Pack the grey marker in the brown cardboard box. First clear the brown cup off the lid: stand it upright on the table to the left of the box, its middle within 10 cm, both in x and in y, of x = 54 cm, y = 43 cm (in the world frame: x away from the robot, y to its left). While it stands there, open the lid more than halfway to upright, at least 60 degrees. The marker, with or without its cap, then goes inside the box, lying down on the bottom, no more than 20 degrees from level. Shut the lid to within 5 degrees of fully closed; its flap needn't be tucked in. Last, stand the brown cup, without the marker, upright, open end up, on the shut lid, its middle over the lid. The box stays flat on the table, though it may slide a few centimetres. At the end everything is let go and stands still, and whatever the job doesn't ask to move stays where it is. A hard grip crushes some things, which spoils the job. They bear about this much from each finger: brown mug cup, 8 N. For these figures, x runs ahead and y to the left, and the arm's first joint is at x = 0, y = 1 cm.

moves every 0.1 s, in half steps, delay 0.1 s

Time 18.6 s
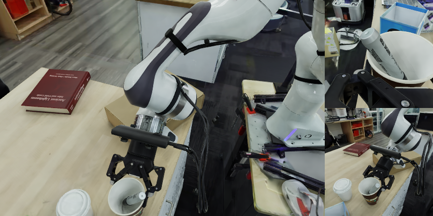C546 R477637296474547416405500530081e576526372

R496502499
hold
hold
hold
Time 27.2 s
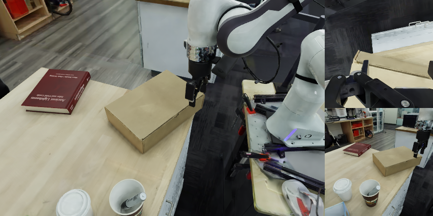C546 R533634385505599490447495415088e632508380

R526504544516486503500
R522502541516486503500
R519502540514488502500
R519502540514488502500
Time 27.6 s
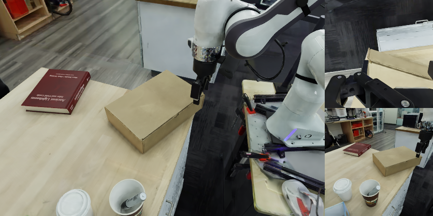C546 R536635389503600495452497412088e636508380

R519502540514488502500
R519502540516488501500
R519502540516488501500
R514500534513490500500
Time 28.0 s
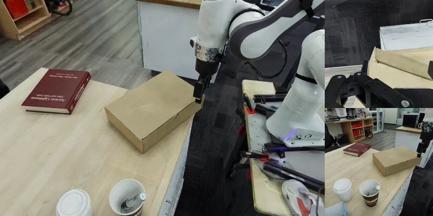C546 R538635392502600499455500411088e638508379

R512500529510492501500
R508500526508494501500
R507500525509494499500
R507500525509494499500
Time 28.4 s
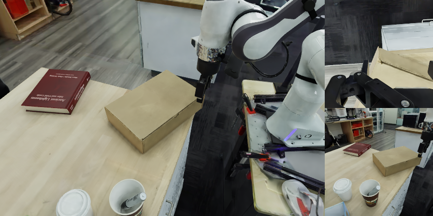C546 R539635393501600500457500410088e640509379

R505498525509494499500
R505498518506496500500
R503500511
R503500505
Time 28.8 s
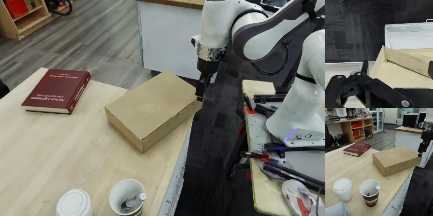C546 R539635395502600503459503409088e640509378

hold
hold
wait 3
R499512497
R499522497
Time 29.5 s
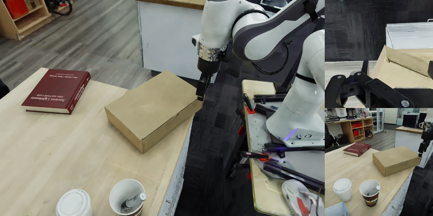C546 R539635396501600504459504409088e640509378

R499538496
R498552493
R496562492
R496568492
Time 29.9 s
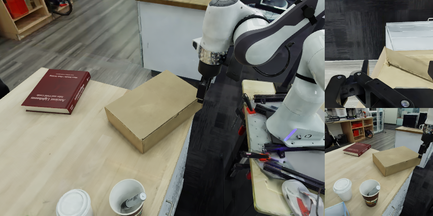C546 R540639396500600504460504409088e638508378

R494564492
R494558492
R490540492501504496500
R488526492501506496500
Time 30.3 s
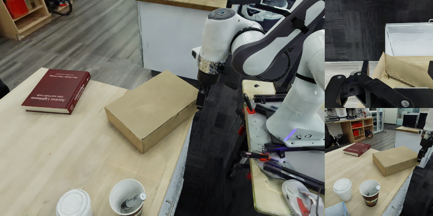C546 R540647395500600504461503408088e631508379

R486514491501506496500
R484508491501506498500
R482506492501506498500
R482506492501506498500
